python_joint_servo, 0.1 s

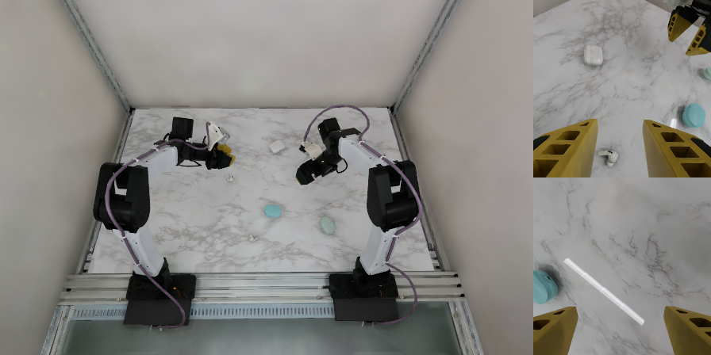R joints 14 106 77 -51 -20 -20, 353 -162 81, 7 36 -93, 57 -78 -26, 74. L joints -8 106 68 -14 50 31, 407 106 135, 26 -83 -50, -89 -41 22, 38. Camera -167 -6 951, 51 -1 -86, -1 -100 1
right.servo_j([0.252, 1.857, 1.344, -0.899, -0.342, -0.349])
right.gripper.move(0.074)
left.servo_j([-0.140, 1.848, 1.182, -0.252, 0.879, 0.546])
left.gripper.move(0.038)

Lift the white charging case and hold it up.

right.servo_j([0.301, 1.918, 1.428, -0.797, -0.283, -0.283])
right.gripper.move(0.075)
left.servo_j([-0.191, 1.943, 1.315, -0.350, 0.852, 0.294])
